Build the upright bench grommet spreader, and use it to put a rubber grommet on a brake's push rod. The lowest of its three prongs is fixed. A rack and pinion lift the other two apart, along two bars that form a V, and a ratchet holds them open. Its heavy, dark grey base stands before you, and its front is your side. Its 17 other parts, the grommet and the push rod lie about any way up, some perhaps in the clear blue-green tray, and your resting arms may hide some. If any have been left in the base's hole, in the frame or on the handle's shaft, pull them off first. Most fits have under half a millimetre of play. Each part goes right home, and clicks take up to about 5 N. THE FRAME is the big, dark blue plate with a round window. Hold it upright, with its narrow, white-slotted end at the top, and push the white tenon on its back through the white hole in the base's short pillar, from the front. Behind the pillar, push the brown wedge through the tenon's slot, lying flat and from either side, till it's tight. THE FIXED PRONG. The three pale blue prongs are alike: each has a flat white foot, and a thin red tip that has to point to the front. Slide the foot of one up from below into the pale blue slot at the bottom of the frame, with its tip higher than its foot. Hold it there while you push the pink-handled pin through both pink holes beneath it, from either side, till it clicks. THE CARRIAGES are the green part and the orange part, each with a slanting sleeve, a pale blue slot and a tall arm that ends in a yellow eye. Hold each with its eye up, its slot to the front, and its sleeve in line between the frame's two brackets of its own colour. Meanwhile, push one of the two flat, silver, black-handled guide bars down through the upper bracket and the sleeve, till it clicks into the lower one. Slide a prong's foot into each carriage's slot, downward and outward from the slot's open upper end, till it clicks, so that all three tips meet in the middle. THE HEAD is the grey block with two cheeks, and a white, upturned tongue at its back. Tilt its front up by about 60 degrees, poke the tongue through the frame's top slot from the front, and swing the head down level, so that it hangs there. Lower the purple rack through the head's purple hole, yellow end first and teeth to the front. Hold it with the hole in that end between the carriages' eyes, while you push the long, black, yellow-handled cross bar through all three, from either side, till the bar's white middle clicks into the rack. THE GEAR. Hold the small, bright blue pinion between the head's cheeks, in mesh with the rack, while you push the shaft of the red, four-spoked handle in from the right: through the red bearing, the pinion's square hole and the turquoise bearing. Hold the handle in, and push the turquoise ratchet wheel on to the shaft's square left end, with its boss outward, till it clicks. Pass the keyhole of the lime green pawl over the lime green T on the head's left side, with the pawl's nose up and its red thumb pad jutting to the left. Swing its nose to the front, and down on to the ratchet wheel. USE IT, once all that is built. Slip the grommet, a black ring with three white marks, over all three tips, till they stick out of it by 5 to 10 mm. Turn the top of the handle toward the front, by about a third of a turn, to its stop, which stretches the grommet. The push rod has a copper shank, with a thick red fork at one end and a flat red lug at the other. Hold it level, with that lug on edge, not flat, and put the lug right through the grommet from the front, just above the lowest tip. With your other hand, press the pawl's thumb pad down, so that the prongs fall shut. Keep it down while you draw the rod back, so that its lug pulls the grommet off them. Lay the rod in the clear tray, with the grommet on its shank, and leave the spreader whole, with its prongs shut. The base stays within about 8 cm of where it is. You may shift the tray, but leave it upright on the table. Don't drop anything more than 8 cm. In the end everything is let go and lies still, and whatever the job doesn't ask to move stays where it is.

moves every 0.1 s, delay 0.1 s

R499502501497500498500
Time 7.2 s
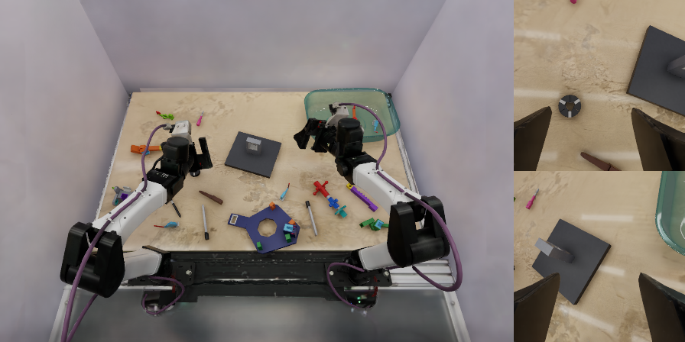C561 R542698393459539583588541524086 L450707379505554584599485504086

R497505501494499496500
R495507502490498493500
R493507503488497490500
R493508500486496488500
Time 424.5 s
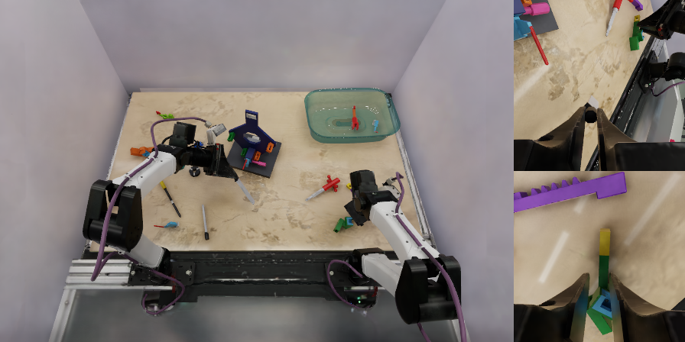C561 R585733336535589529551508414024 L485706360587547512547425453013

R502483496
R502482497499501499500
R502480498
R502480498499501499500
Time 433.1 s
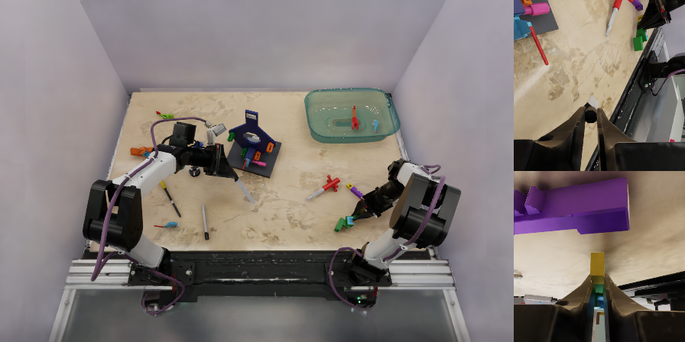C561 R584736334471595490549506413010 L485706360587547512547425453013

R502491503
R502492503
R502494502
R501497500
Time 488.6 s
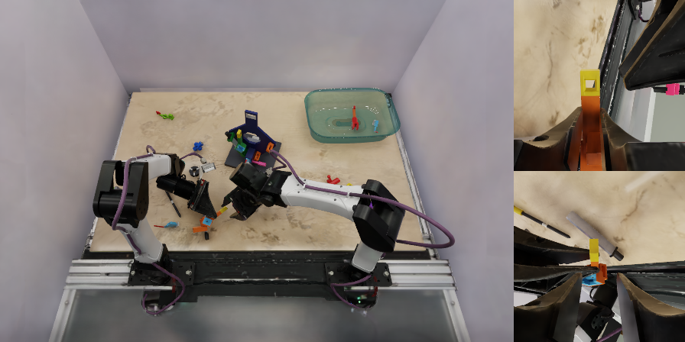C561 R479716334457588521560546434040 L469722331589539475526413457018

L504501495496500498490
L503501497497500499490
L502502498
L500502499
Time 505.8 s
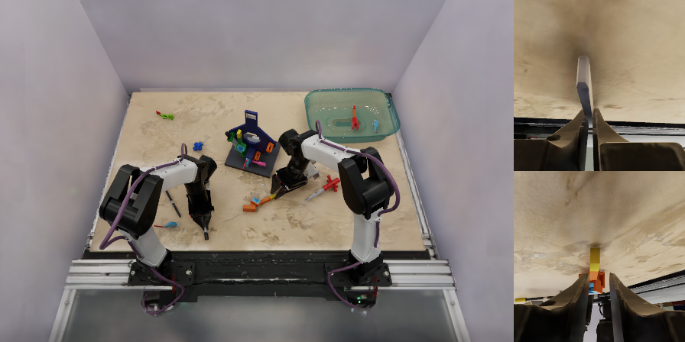C561 R518733354477595480551494414024 L458739326505596472598500520006

L500500500500500500495
L500500500500500500495
L500494500
L500489500
L500483500
L500478500
L500479501
L502482504
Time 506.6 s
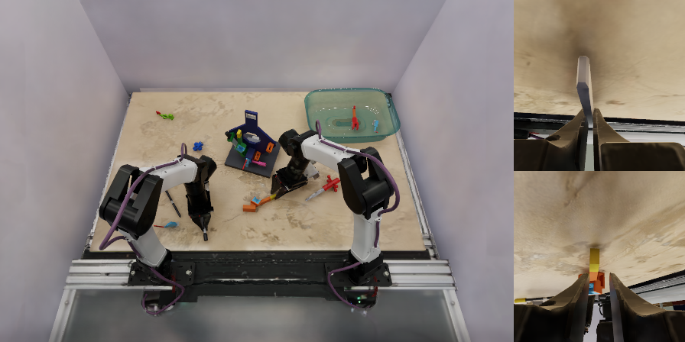C561 R518733354478595480551493414024 L457737325504595470598502520006

L502486504
L502488504
L502489505
L502489505503500499495
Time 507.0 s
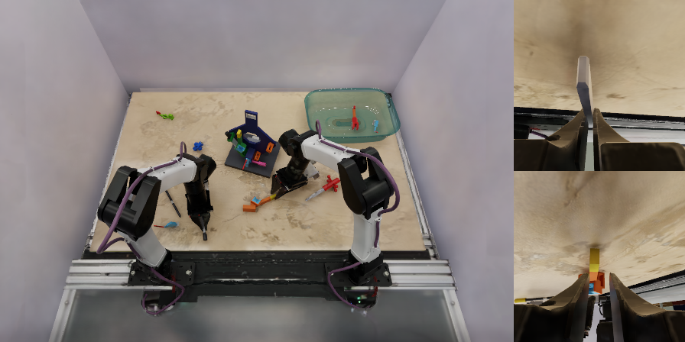C561 R518733354478595480551493414024 L457736325504595470598502520006

L502490505503500499495
L501493503
L500497500
hold
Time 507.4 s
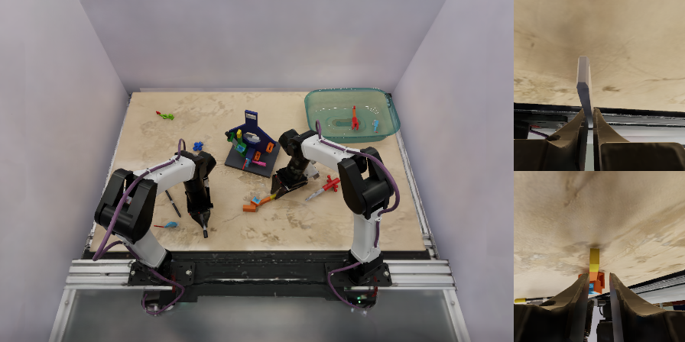C561 R518733354478595480551493414024 L458733326505596473598500520006

hold
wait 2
R500491500501500501500 L503491502500499499495
R501483500502500501500 L505480504500497497495
R501472497509499501500 L515473513500491493495
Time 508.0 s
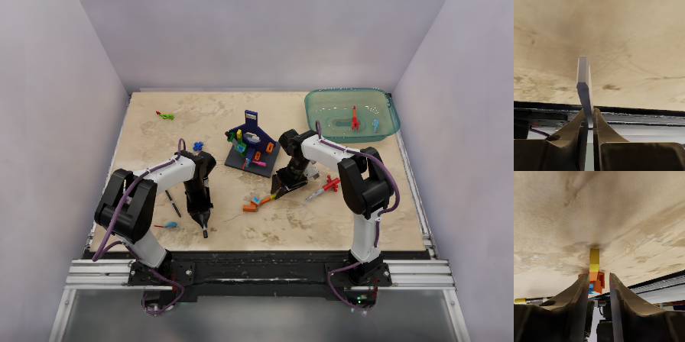C561 R518733354478595480551493414024 L458732326505596472598500520006

R501461494516498501500 L523470521501485488495
R500453491524498503500 L528474525500480485495
R496451491529498504500 L529478527499478483495
R493457491530498505504 L531483528499477482495
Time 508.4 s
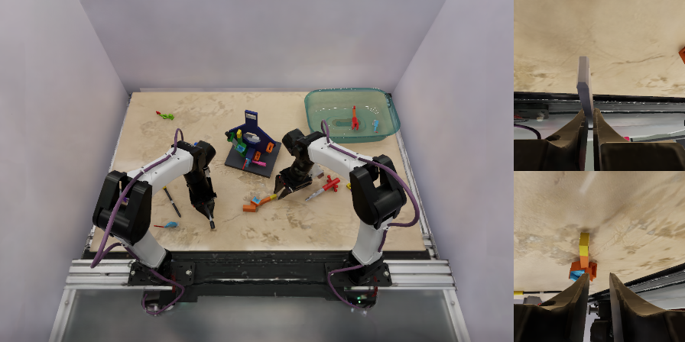C561 R521726350478597490552503415024 L465725332517595476595490531006

R492464494529500505500 L534487531500476481495
R493470497529501506508 L536492533502476480495
R493471499530502507506 L538495535503476480495
R491472499530503509509 L538498535503476479495
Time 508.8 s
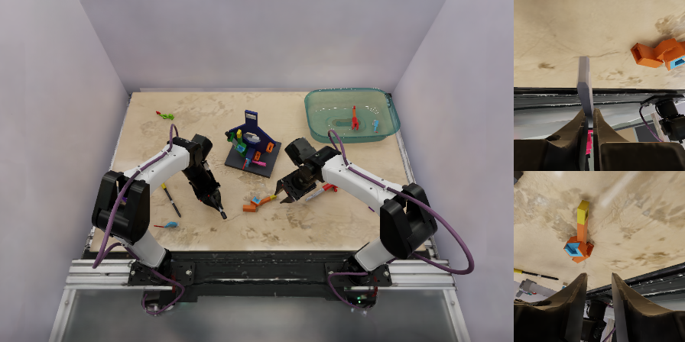C561 R521718344475596512554524420030 L473720338536591480584478550006

R488471500531504510505 L538500532502476478495
R486473500531504512508 L536502525501478477495
R484474501530505514505 L537500522501480477495
R483475501529505516500 L535497518502482476495
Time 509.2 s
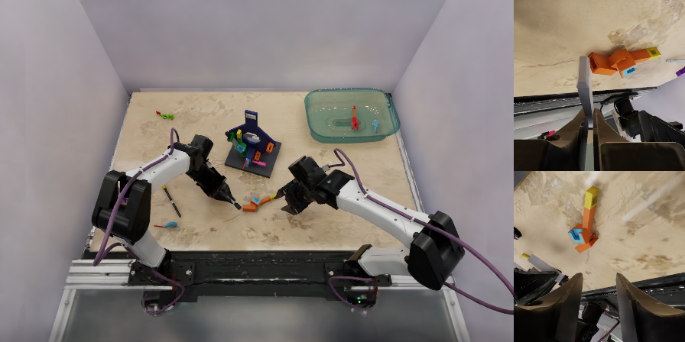C561 R520714339470589534553546429039 L482722344553584490566467567006

R481475501529506518500 L535493516503483475495
R479475501528506520500 L533490510502486476495
R478474500526507521500 L531488508502488476495
R478473502524507523500 L527486506502490477495
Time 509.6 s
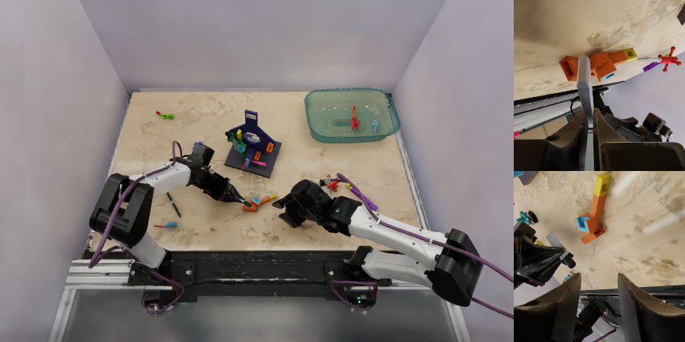C561 R518715334462577552548564441041 L490724345567575498548460578006

R479472502522508524500 L523485503502492478495
R479474506519507524500 L517485503503495483495
R478475510516507523500 L512485506505498487495
R480473513513506520500 L509486507506499490495
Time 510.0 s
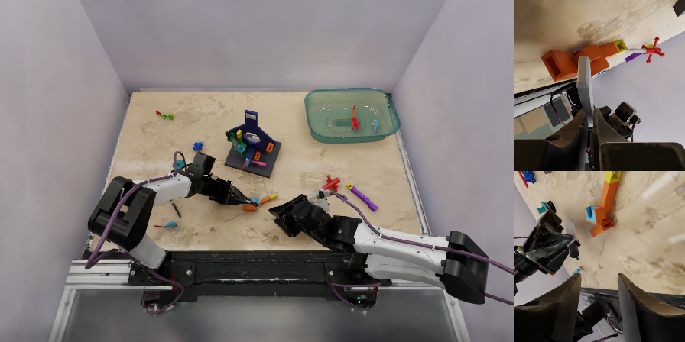C561 R515716331455563563539578451041 L494723344576565502535457583006

R482474514510505516500 L506489505506500493495
R483475514508503514500 L504492502505501494495
R485478513506503512500 L503493500504502495495
R486483513505502510500 L503495500504502496495
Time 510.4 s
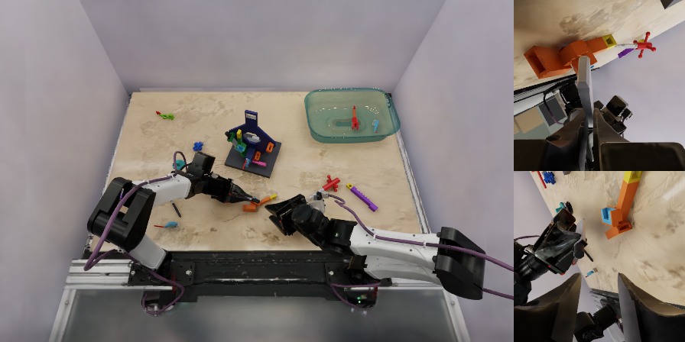C561 R511715333452555568531583454041 L496721346578562504532454583006

R487484512505502509500 L502496501503501497495
R489484511505502509500 L502497502503501498495
R490483508505501508500 L501498501
R492481507504501508500
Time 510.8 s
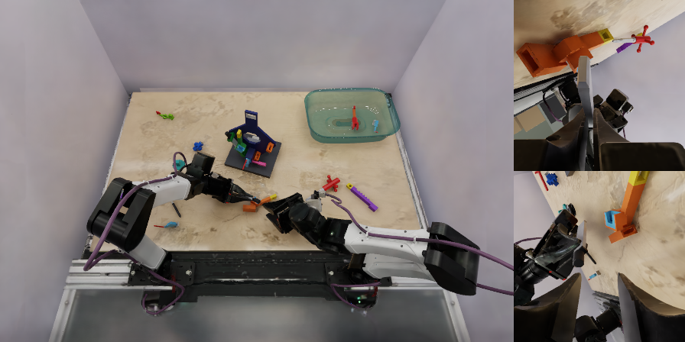C561 R509716335452554569529584455041 L496720346580559505531451581006

R493482506504501507500
R493483505504500507500
R493483504504500507500
R493485504503500506500
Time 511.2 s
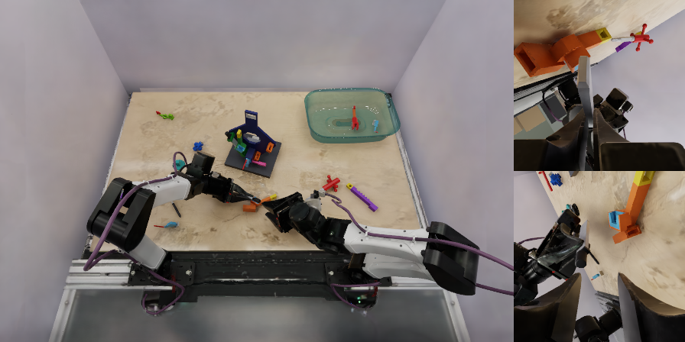C561 R509715336451552570527585456041 L497720346581559505531450581006

R495489503503500504500
R497492502502500503500
R498495501
R500497501
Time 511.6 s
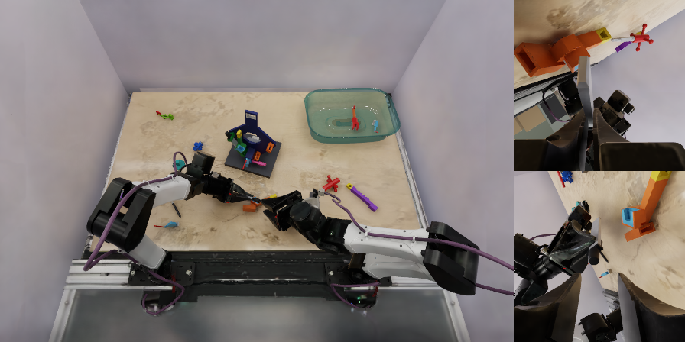C561 R507712337449548571523588458041 L497720346581559505531450581006

hold
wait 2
R497502504500500499500
R494503508500501498500
R492505510
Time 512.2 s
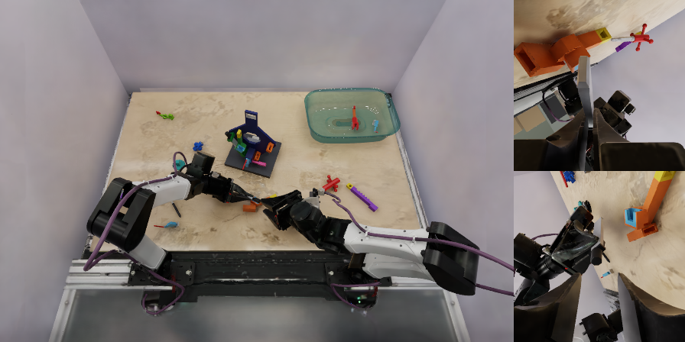C561 R507712337449548572523588458041 L497720346581559505531450581006

R490503511
R490499510
R491495507501499503500
R489496506501499503500
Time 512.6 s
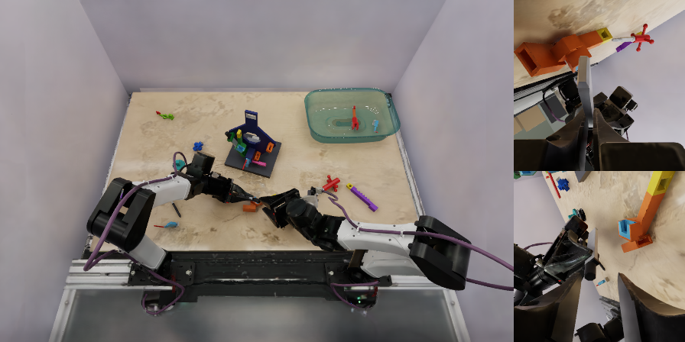C561 R507715340452550572525587457041 L496720346580559505531451581006

R489496506501498503500
R489499507
R489498507
R490496505
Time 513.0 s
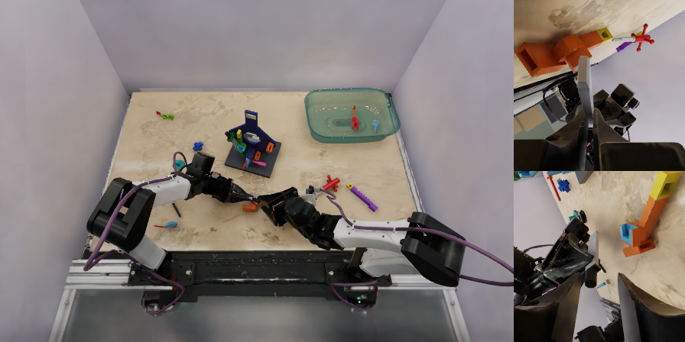C561 R506716342452549572525587457041 L496720346580559505532451581006

R491494502
R492494501
R493495500
R493495501
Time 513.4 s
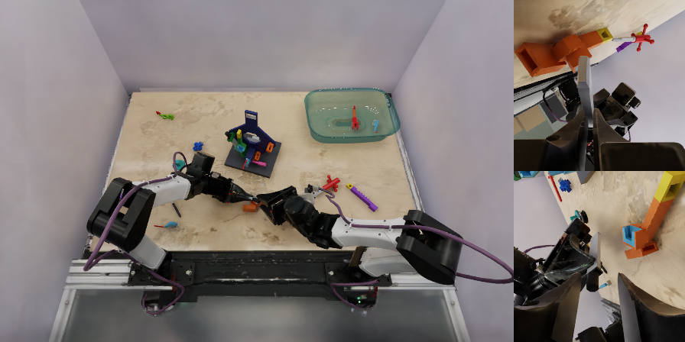C561 R505716343451549572524587458041 L496720346580559505532451581006

R494496500
R494496500
R497498500
hold
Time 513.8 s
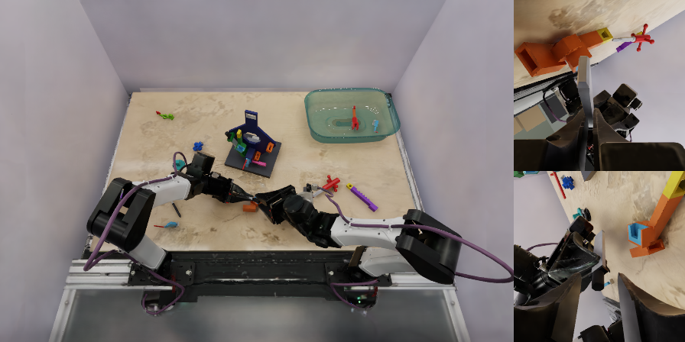C561 R504715343450548572523588458041 L496720346580559505532451581006

hold
hold
hold
R500500500500501500460
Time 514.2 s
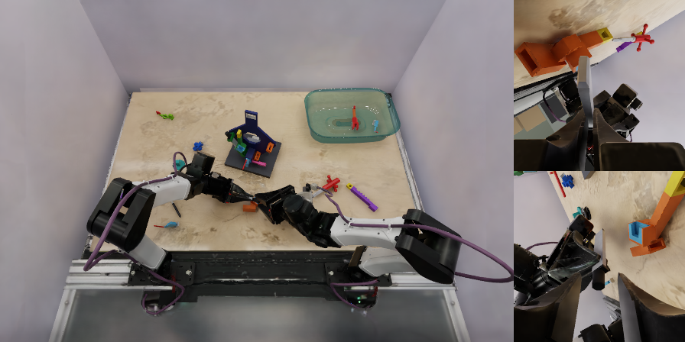C561 R503715343449548572524588458041 L496720346580559505532451581006

R500500500500501500460
R500500500500501500472
R501500501500501500488
R501500501500501500488
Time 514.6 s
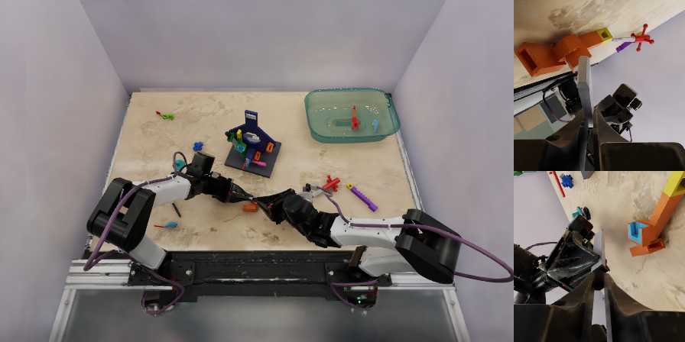C561 R503715343449548572524588458012 L496720346580559505531451581006

R501500501500501500488
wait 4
L500500500500500500515
L500500500500500500515
L500500501500500500514
hold
hold
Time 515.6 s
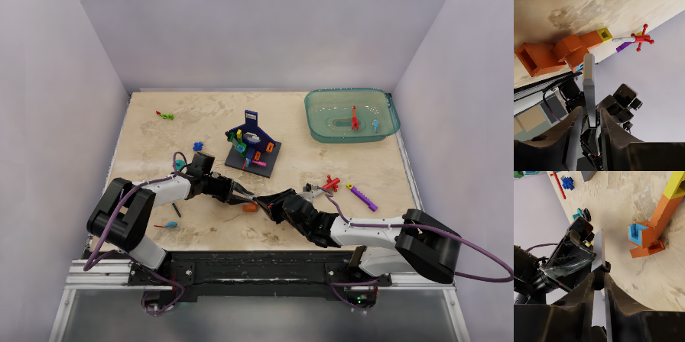C561 R504715343450548572524588458012 L496720346580559505532450581020

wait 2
L496497500
L492495500
L488492500
L485489502500499499500
L484488503
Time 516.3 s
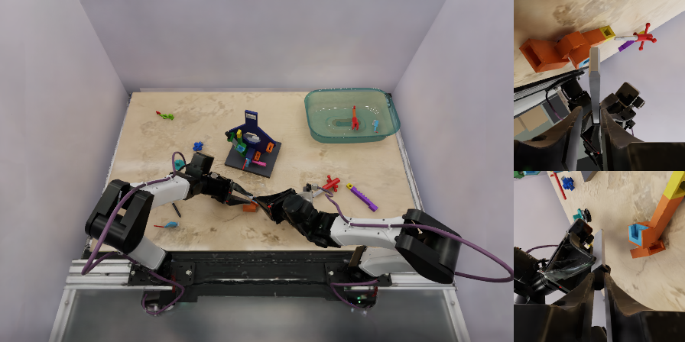C561 R504715343450548572523588458012 L495719345580560505533450580020

L485488501
L491490499
L495492499
L498494499
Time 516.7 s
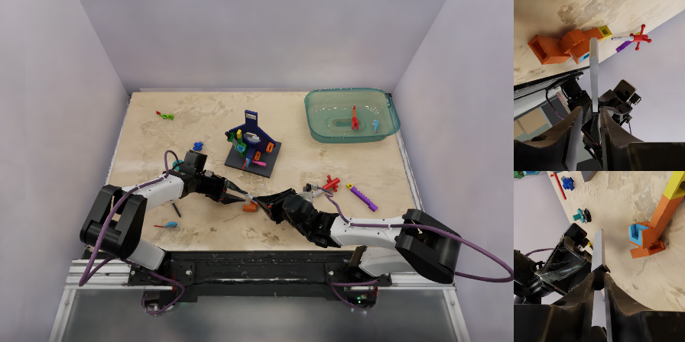C561 R504715343450548572523588458012 L491718345579561506532450581020

L498494501
L498494501
L498494502
L499494502
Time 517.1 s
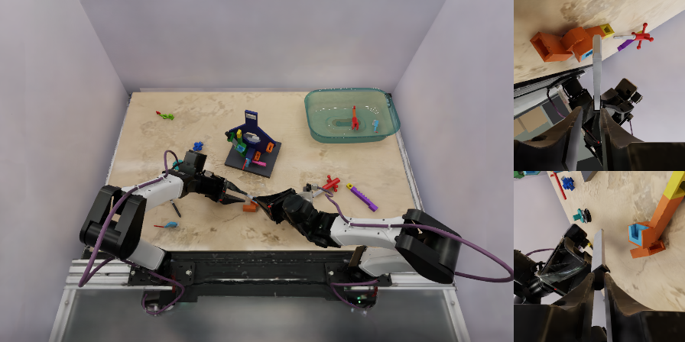C561 R504715343450548572523588458012 L491717345579560505532450581020

L500496501
L500498500
hold
hold
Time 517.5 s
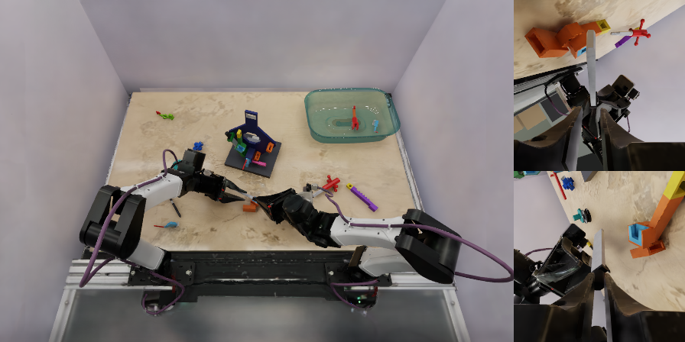C561 R504715343450548572523588458012 L491716345581559505531450581020

hold
hold
R507501504500500499490 L496497498501501502500
R515502508501501498490 L492493496502503503500
R528501515502503495490 L496494492504507505500
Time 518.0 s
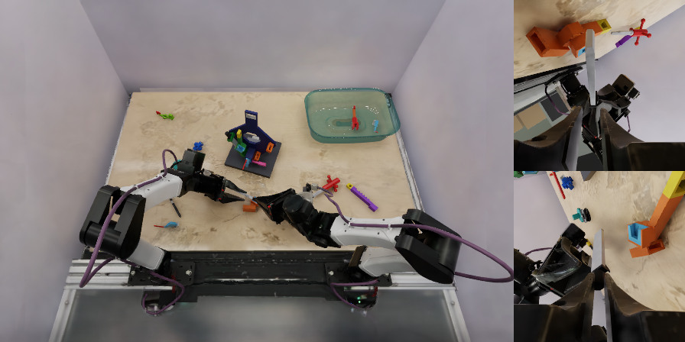C561 R504715343450548572524587458012 L490716345581559505532450581020

R538499519504505493490 L501496489505511507500
R543501518504505491490 L506502485505513508500
R545506517503505489490 L508507482505515510500
R545511516502506488490 L510512479506516511500
